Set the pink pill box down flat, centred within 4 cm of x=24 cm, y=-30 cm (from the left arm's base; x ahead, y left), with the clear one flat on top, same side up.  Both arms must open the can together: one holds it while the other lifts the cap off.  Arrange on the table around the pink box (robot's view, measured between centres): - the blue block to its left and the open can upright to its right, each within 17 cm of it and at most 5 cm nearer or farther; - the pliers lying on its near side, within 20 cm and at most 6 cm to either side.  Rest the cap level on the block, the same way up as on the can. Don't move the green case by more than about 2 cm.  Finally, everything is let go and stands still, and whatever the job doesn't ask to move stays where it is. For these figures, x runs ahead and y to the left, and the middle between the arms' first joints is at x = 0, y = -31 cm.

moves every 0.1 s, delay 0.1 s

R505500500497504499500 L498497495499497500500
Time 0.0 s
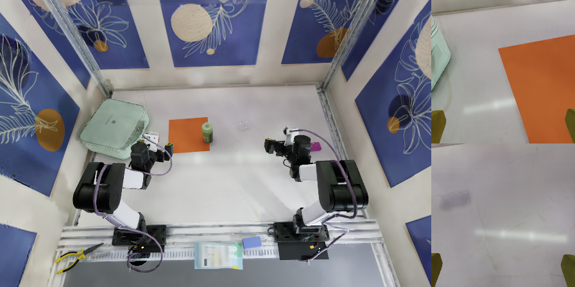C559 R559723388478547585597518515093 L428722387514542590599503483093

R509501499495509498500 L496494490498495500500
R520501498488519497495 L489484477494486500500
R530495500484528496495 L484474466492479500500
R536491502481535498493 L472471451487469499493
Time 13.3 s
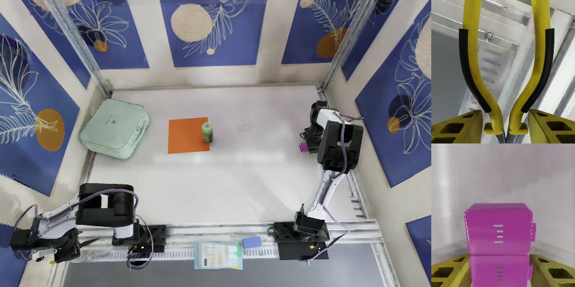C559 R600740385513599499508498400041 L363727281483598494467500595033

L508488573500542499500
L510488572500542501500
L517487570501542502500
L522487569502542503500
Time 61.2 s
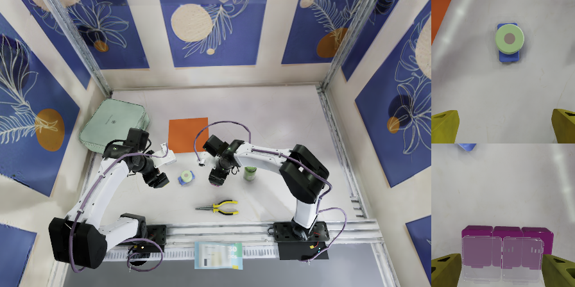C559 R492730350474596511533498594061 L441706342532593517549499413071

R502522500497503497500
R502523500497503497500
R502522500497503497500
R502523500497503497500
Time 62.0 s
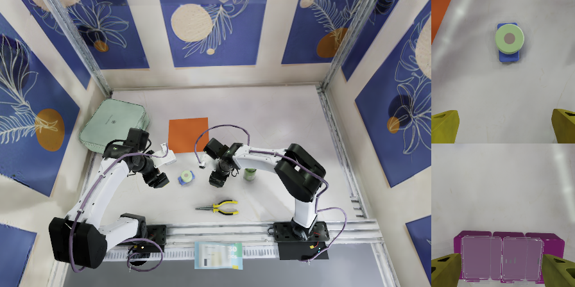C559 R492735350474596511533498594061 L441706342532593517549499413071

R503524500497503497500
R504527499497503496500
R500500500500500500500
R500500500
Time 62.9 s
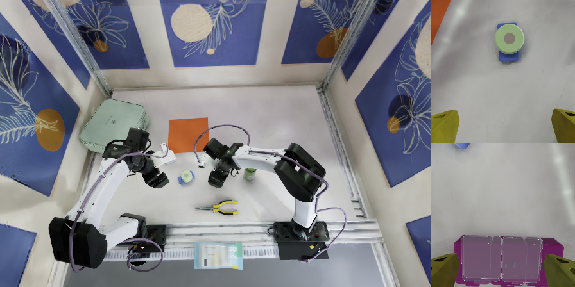C559 R491735350473596511533498594069 L441706342532593517549499413071

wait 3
R500496500
R500492500
R500478500
R500465500
R500454500
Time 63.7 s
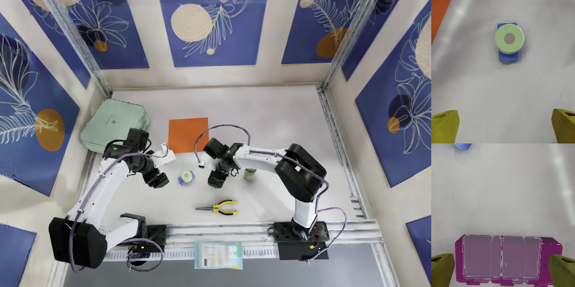C559 R491733350472595512533498594073 L441706342532593517549499413071

R500450500
R504461498
R507474495497501496500
R509487494496501495500
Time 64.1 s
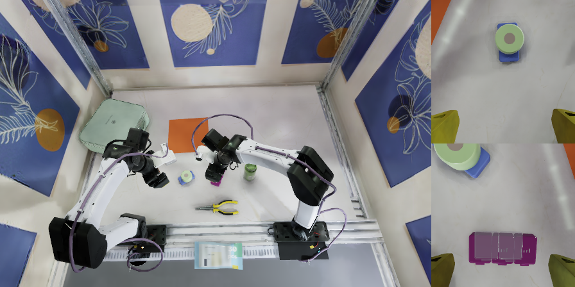C559 R488720352469594514533497594073 L441706342532593517549499413071

R508493495497501496500
R505494497498501497500
R503493498
R503493499
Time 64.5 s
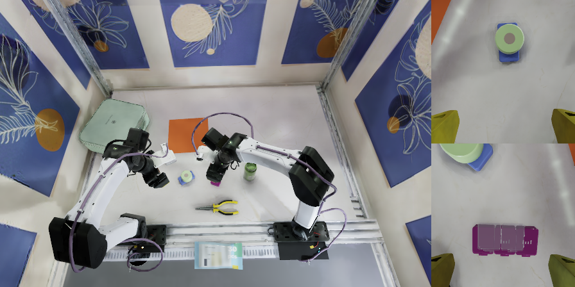C559 R490719350472595512533498594073 L441706342532593517549499413071

R502493499
R502493500
R502493500
R502493500
R502493500
R502493500
R502493500
R502494500
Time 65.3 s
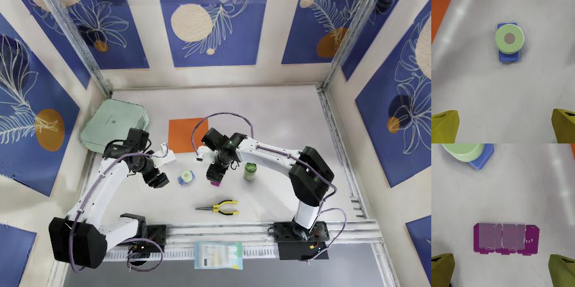C559 R490718350472595512533498594073 L441706342532593517549499413071

R502496500
R502498500
R501498500
R501498501
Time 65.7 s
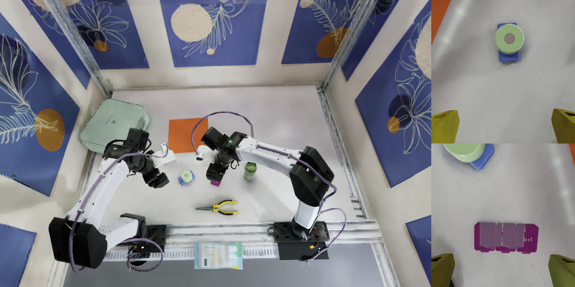C559 R490718350472595511533498594073 L441706342532593517549499413071

R500498501
R500498501
R500498502
R500498502
R500498502
R500498501
R500498501
R500498501
R500498501
R500498501
R500498501
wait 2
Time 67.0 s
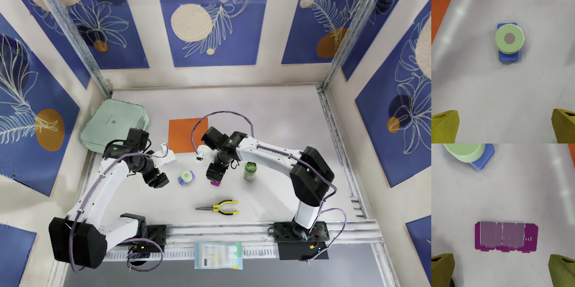C559 R490717350472595511533498594073 L441706342532593517549499413071

hold
hold
hold
hold
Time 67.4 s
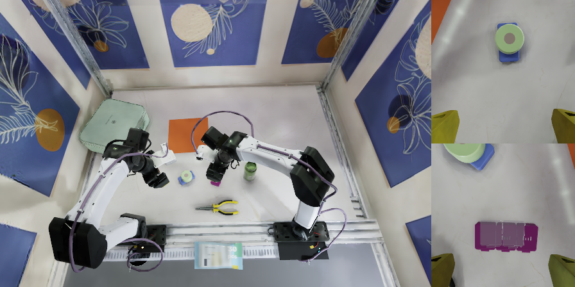C559 R490717350472595511533498594073 L441706342532593517549499413071

hold
hold
hold
hold
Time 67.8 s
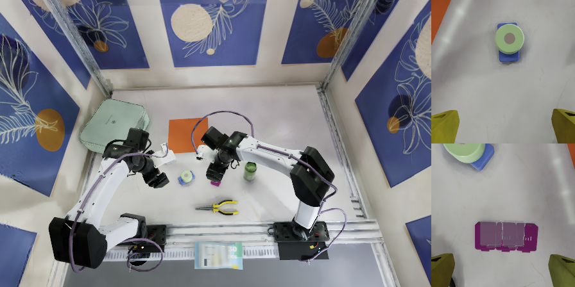C559 R490717350472595511533498594073 L441706342532593517549499413071

done
